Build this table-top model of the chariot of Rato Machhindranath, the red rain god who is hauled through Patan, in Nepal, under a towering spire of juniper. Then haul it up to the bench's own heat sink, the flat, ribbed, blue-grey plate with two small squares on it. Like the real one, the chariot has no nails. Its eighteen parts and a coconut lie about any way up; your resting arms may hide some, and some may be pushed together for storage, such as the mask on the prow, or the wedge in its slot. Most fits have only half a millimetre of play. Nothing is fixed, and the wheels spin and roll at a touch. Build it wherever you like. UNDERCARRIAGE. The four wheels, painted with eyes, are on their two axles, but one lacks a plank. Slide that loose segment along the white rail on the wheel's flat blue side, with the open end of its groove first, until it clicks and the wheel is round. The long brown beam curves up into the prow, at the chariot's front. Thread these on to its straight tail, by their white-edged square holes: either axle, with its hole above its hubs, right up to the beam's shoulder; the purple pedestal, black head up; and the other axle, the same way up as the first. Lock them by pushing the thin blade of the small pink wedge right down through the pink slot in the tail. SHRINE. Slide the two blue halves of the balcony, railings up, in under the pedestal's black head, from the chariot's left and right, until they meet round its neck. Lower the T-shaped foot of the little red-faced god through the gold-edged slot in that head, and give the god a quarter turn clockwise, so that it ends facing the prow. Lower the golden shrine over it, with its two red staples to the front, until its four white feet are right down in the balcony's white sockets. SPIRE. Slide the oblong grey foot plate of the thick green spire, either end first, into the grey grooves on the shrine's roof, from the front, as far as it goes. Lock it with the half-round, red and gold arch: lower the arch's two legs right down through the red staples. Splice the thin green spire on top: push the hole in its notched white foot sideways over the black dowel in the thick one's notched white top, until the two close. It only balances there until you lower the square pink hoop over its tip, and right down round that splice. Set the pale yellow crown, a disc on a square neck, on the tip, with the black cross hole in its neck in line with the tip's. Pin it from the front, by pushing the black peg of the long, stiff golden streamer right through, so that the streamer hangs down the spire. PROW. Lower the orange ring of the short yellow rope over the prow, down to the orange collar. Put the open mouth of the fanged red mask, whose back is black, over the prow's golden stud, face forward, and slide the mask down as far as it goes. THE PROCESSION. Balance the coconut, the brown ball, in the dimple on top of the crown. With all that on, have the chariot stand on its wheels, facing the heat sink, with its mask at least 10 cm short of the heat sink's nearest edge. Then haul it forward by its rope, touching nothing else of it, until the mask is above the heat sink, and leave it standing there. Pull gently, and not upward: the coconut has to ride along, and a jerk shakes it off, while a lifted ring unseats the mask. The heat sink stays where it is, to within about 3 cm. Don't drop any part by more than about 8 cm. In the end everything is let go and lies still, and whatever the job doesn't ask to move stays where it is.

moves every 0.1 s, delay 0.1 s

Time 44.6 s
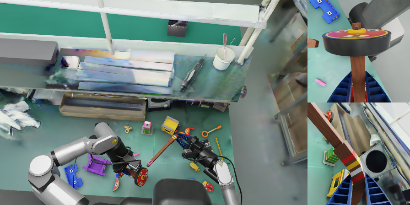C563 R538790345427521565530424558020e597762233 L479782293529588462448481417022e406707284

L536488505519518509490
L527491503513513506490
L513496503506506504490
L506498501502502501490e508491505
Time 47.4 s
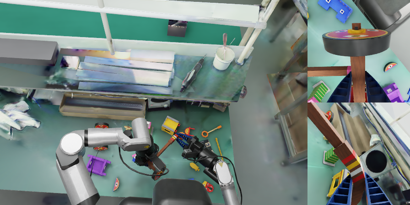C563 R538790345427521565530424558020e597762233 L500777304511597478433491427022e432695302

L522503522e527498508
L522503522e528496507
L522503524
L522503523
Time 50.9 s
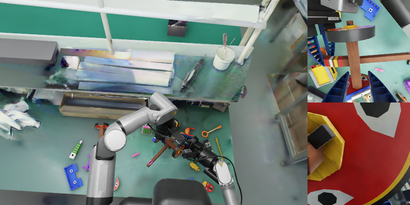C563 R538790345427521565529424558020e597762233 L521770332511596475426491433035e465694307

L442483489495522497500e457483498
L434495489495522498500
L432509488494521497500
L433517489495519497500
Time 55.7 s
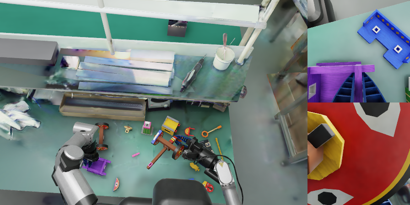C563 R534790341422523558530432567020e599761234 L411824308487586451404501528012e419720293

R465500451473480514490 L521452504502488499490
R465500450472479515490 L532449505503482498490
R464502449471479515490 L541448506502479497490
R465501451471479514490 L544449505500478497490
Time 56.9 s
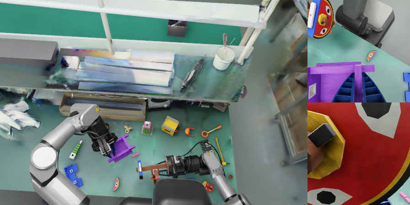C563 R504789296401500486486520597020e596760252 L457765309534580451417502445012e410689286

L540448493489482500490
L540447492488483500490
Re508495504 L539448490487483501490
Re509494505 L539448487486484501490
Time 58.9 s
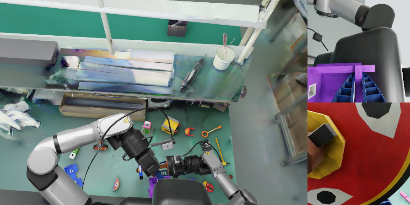C563 R505789296401500485486520597020e600756255 L518705268563533429506408462012e418673287

L499500497
L499500497
L499500497
L499500497
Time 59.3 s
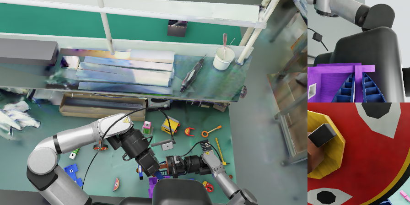C563 R505789296401500485485520597020e600756256 L518705268563533429506408462012e418673287

L499500497
L499500497
L499500497
L499500497
L499500497
L498502498499500499490
L498503498499499499490
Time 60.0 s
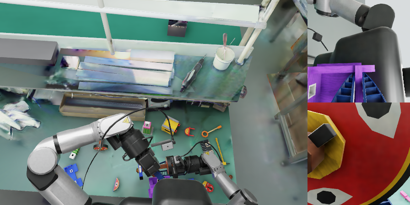C563 R505789296401500485486520597020e600756256 L518705268563533429506408462012e418673287

L497507499498497499490
L497509501499496498490
L497510502
L499510504
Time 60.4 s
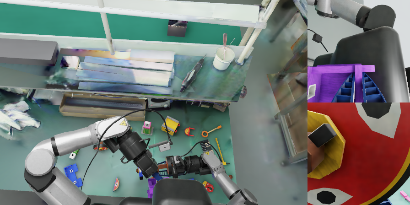C563 R505789296401500485486520597020e600756256 L517707268566530431505407464012e415675286

L500510506
L501511506
L501509506
L500509506e499508504
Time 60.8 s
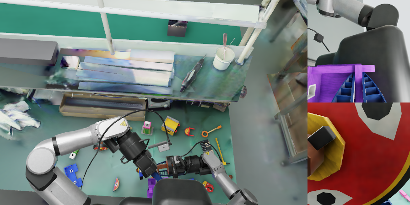C563 R505790296401501486486520597020e600756256 L516710268566529431504407465012e415676286

R499497499 L500507506e499507503
R499496499 L500506505
R499496499 L500506505
R499496499 L500506505
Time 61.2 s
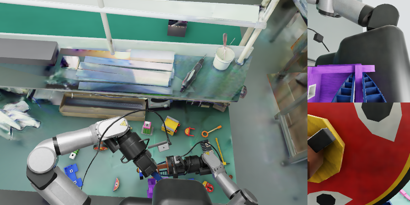C563 R505790296401501486486520597020e600756256 L516711268566529430504406465012e415678287

R499496499 L500506505
R499496499 L500506505
R499497500 L500506505
R500497500 L500506505
R500497500 L501507505
R500498500 L500507505
L500507505
L500507506
L500507506
L500507506
L501507506
L501505505
L501502504
L501497502
L501493501
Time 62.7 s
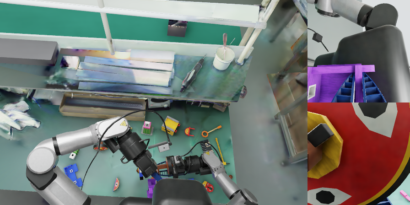C563 R505789296401500485485520597020e600756256 L517709268566529430504406465012e415677287

R500504501 L501493500
R501507501 L501494500
R502508501 L501496500
R502508501 L501497500
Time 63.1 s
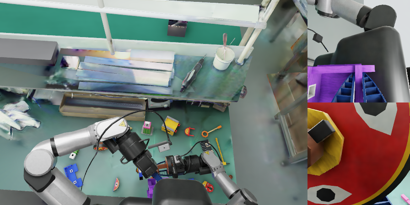C563 R504787296401498484484520597020e600756256 L517707268566530431505407464012e414676285

R502506501 L500498500
R501505501
R501503500
hold
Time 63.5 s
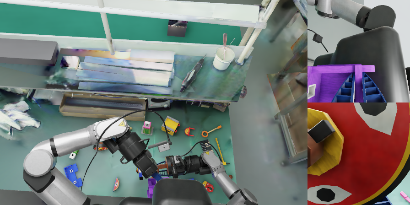C563 R505789296401500485485520597020e600756256 L517707268566530432505407464012e414676285

hold
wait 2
L499500499500498499490
L499501498501496498490
L498503498501495497490
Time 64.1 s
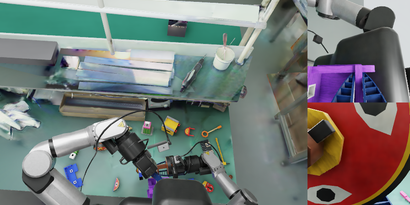C563 R505789296401500485486520597020e600756256 L517707268568530433505407464012e413676284

L497506498501495497490
L497509500
L498511501
L499512503
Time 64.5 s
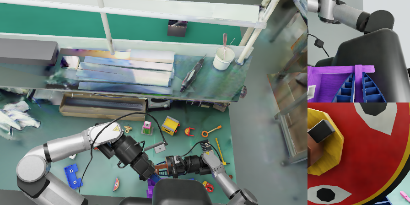C563 R505789296401500485486520597020e600756256 L516708267572528437504407463012e410677281

L499512505
L500510506
L500509506
R499497500 L500508505
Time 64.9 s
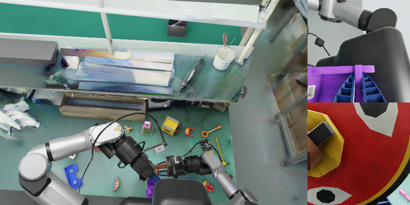C563 R505790296401501486486520597020e601756256 L516711268572527436503407464012e410678282

R499497500 L500507505
R499496500 L500507505
R499496500 L500507505
R499497500 L500507505
R499497500 L500507505
R499497500 L500507505
R499497500 L500507505
R499497500 L500507505
R500498499 L500507505
R500498499 L500507505
L500507505
L500508505
L500505504
L500502503
L500498501
L500494500
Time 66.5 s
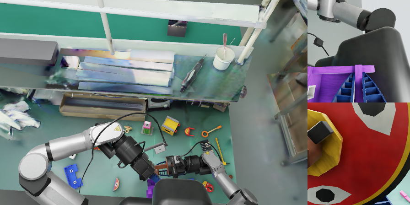C563 R505789296401500485485520597020e600756256 L516710267572527436503407464012e410678282

R500504500 L500494499
R501506501 L500494498
R502508502 L500497498
R502508502
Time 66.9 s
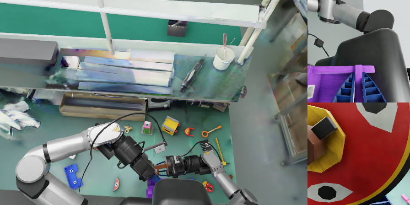C563 R504787296401498484484520597020e600756256 L516707267573529437504407463012e409676280

R502506502
R501503501
R501502501
hold
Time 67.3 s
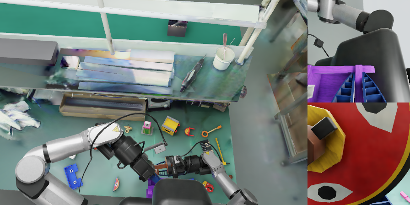C563 R505789296401500485485520597020e600756256 L516707267573529437504407463012e409676280

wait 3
L499500500500498499490
L498500500500496498490
L497500500499493497490
L497501499499490497490
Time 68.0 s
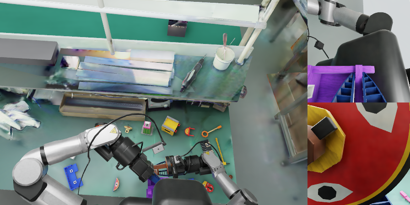C563 R505789296401500485486520597020e600756256 L516707267576527441504407463012e407677278

L497504500499493498490
L497507500499497498490
L498509501
L499510503
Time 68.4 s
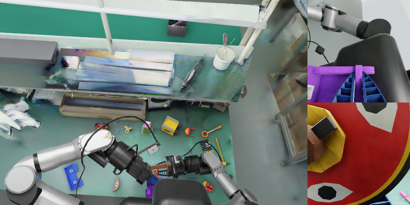C563 R505789296401500485486520597020e600756256 L515708268582524447504407464012e403678273

L500511504
L500511506
L500509507
R499498499 L500508507
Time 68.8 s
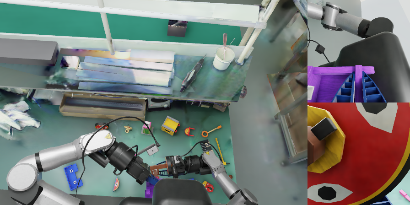C563 R505790296401501486486520597020e600756256 L515710267581523446503406465012e403679274

R499497499 L500507506
R499497499 L501507506
R499497499 L501506506
R499497499 L500506506
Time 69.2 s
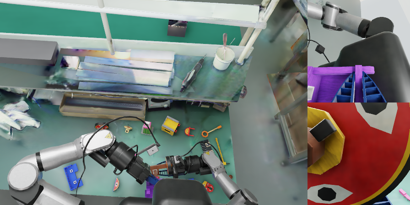C563 R505790296401501486486520597020e600756256 L515711268581522446502406465012e403679274

R499497499 L500506506
R499497499 L500506506
R499497499 L500506506
R499497499 L500506506
R499497499 L500506506
R499498500 L500506506
R499498500 L500506507
R499498500 L500506507
L500507507
L500507507
L500504506
L501501505
L501497502
L501493500
R501503500 L500493499
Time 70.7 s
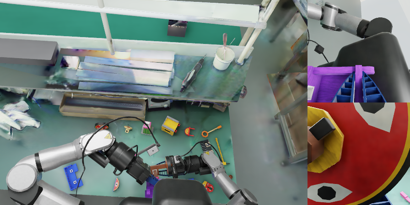C563 R504788296401499485485520597020e600756256 L515709267582523447503406465012e403678273

R502506501 L500494498
R503508502 L500497499
R503508502
R502506501
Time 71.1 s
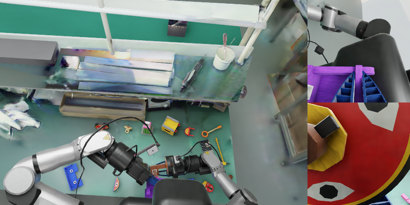C563 R504788296401499484485520597020e600756256 L515707267582524448504407464012e403678272

R501504501
R501503500
hold
hold
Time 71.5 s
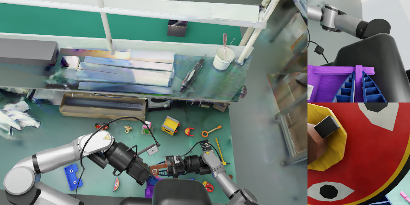C563 R505789296401500485485520597020e600756256 L515707267582524448504407464012e402678272

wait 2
L500500500500498500490
L500500501499495499490
L500499501498492497490
L499500502498489495490
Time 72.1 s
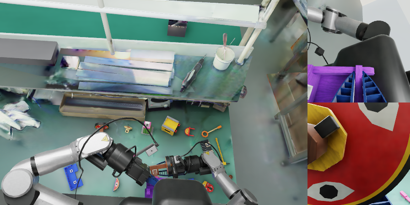C563 R505789296401500485485520597020e600756256 L515707267584522451504407465012e401678270

L499503503498491496490
L499506503498494498490
L500509503500497500490
L500511504
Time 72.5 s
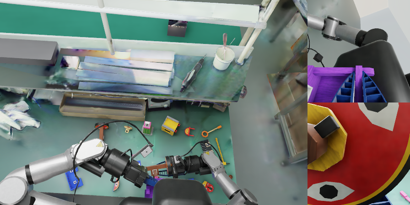C563 R505789296401500485485520597020e600756256 L515707268590517459503406467012e398679264

L500512506
L500511508
L500509508
R499497500 L500509507
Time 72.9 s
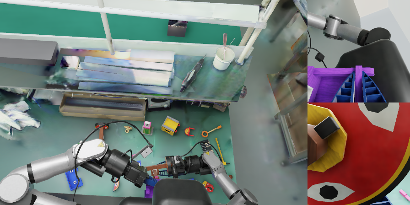C563 R505790296401501486486520597020e600756256 L515710268590517459503406467012e398680265

R499496500 L500507507
R498496499 L500506507
R498496499 L500506507
R499496499 L500506507
R499496500 L500506507
R499496500 L500506507
R499496499 L500506507
R499497500 L500506507
R499497500 L500506508
R499497500 L500506508
R500498500 L501506508501497501490
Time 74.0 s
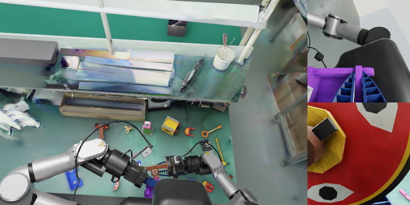C563 R505790296401501486486520597020e600756256 L515711268589516458502405468012e398680266

L501506508501497501490
L500507508501497501490
L500507509502497501490
L500507509502497501490
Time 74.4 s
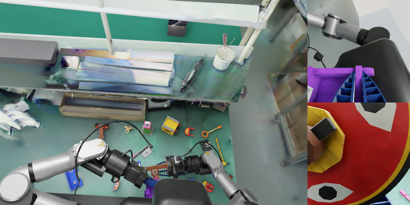C563 R505790296401501485486520597020e600756256 L515710267589516458501405468012e398680266

L500505508501497501490
L500502507501497502490
L500497505502497502490
L500493503502498501490
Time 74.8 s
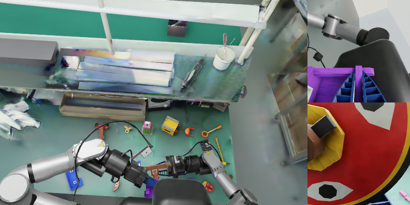C563 R505789296401500485486520597020e600756256 L515709268590516459502405469012e398680265

R500504499 L500493502
R501507500 L501494501
R502508501 L501497501
R502508501
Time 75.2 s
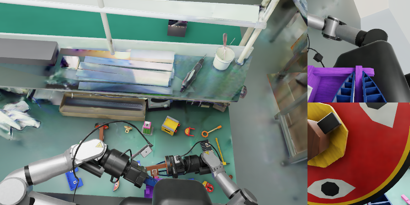C563 R504787296401498484484519597020e600756256 L515707268590517460503406467012e398679263

R502506501
R502504501
R501503501
hold
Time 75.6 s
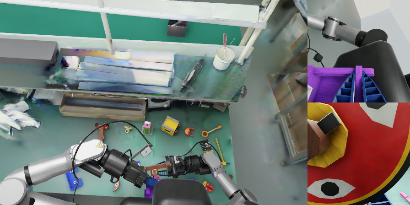C563 R505789296401500485485520597020e600756256 L515707268590517460504406467012e398679263

hold
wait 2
L499500501501498499490
L499500501501495498490
L499500502500492496490
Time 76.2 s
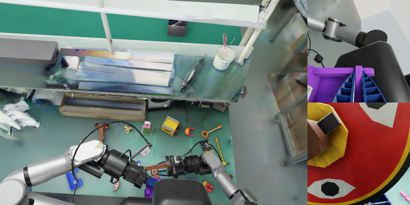C563 R505789296401500485486520597020e600756256 L515707268591517462503406466012e397679262

L498500501499490495490
L498503501499493496490
L499505500499496498490
L499508501
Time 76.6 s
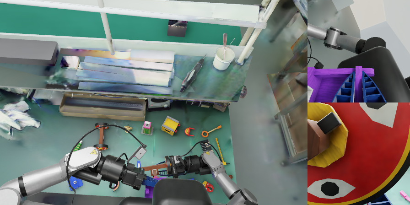C563 R505789296401500485486520597020e600756256 L515707269596511473502406466012e395680255

L499509502
L500510503
L500510505
L500508505
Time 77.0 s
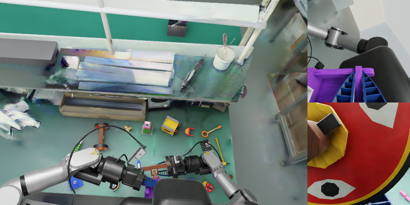C563 R505790296401501485486520597020e600756256 L514710269596511473501406467012e395681256

R499497499 L499507506
R499495499 L499506506
R499495499 L500505506
R499495499 L500505505
